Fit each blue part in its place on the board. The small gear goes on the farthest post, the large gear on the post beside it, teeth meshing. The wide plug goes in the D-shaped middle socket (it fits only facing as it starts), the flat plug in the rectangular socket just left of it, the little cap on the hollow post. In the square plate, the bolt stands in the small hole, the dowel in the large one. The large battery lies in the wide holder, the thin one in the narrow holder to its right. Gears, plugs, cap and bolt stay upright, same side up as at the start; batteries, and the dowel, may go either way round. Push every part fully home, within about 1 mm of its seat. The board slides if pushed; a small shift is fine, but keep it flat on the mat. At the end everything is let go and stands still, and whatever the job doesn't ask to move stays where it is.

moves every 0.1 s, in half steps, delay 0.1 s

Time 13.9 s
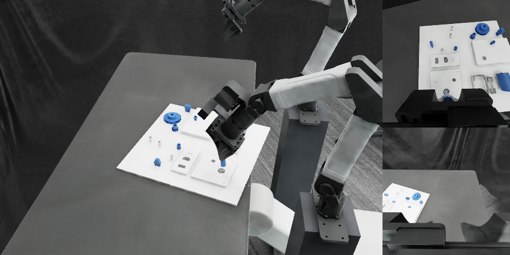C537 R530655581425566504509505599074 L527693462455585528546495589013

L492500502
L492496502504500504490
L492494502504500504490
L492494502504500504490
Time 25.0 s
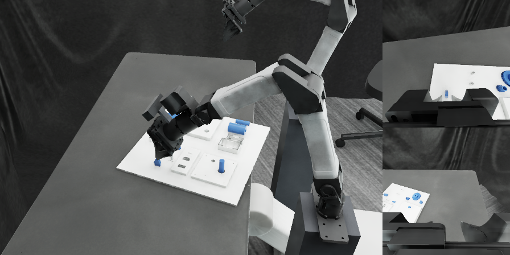C537 R530654581425566504509505599074 L481698470434570528534494594025

L504506498
L504506498
L504504500
L504504500
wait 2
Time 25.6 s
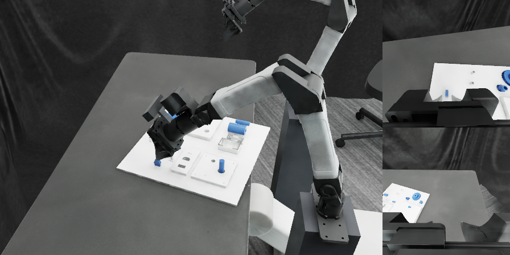C537 R530654581425566504509505599074 L481698469435571528534494594025

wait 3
L494506504500502498500
L488512505500504498500
L484516505
L480508507
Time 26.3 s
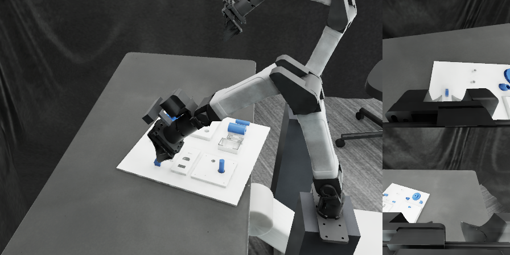C537 R530654581425566504509505599074 L481701469437572527534494594025

L476492509502506506500
L474484511504506508495
L474484511504506510495
L476488511504504508500
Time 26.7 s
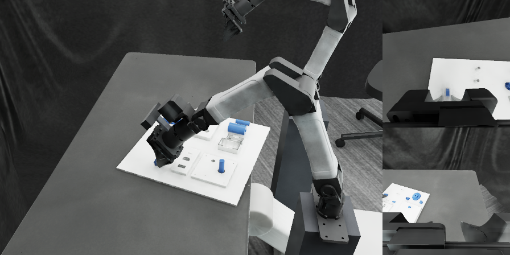C537 R530654581425566504509505599074 L481705469438574527534495594020

L480488511504504506500
L484486509504504506500
L484482509504504506500
L484478509504504508500
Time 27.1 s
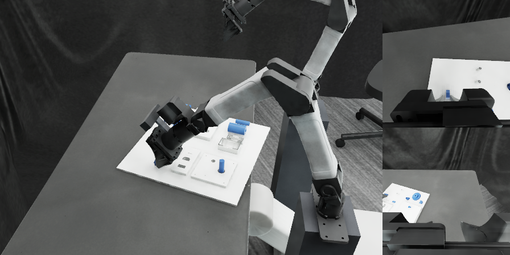C537 R530654581425566504509505599074 L480706469438574527534494594019

L484480509504504506500
L486480509502504506500
L486482507502504506500
L490486506
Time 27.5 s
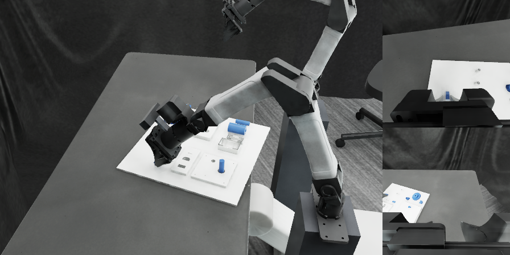C537 R530654581425566504509505599074 L479705470437572528535494594019

L494492502
L498496500
hold
hold
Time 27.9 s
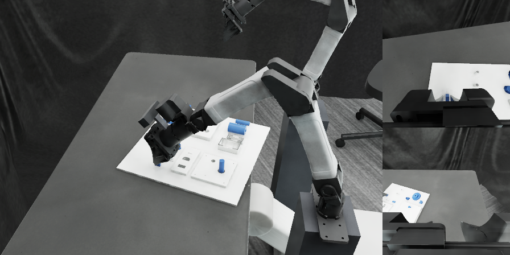C537 R530654581425566504509505599074 L478704470436571529536494593019

hold
hold
L502500500500500498481
L502498500500500498481
L502500500500500498493
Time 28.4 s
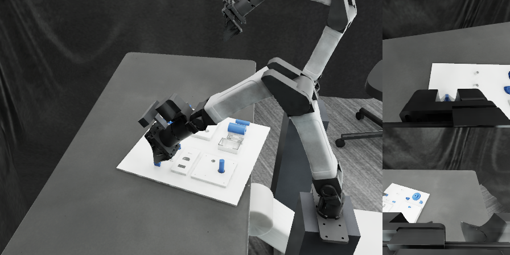C537 R530654581425566504509505599074 L478703470436571529536494593008

L504502498500498498493
L506506498500498498493
L506504498
L504504498
L504504498
L504504498
L504504498
L504504498
L504504498
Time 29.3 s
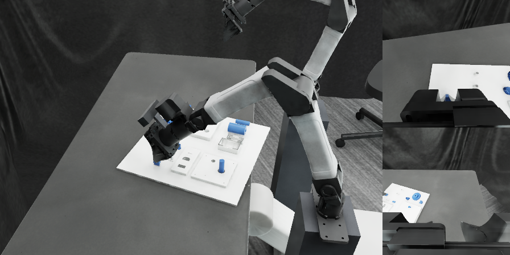C537 R530654581425566504509505599074 L478703470436571529536494593007

L504504498
L504504498
hold
hold
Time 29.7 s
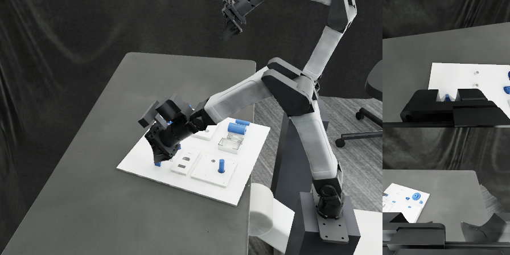C537 R530654581425566504509505599074 L478704470436571529536494593007

hold
L496470502502500504494
L492442504504500508493
L502412502508502504493
L510382500512504505493
L532390497520510493494
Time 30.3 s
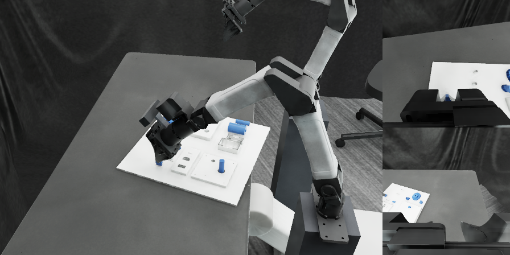C537 R530654581425566504509505599074 L480701470437572529536493593007

L552412494529514483493
L570458491525514477493
L578494493519514475493
L580512499513512477493
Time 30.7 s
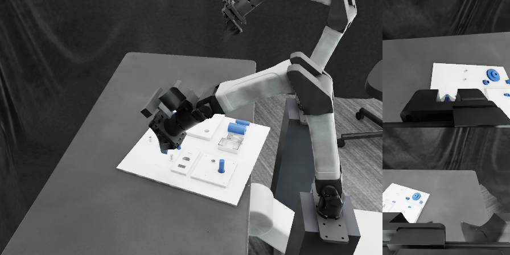C537 R530654581425566504509505599074 L485689466442571539538481591007

L570514503511510478493
L542498506509508488493
L520494507506506496494
L508494504506504502493
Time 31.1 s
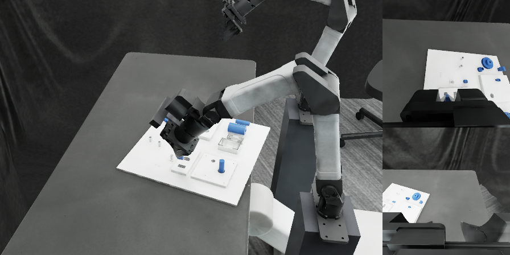C537 R530654581425566504509505599074 L495693466452576544539474588007

L506500504
L500500504504502504493
L492494504504502506493
L488492505504502508493
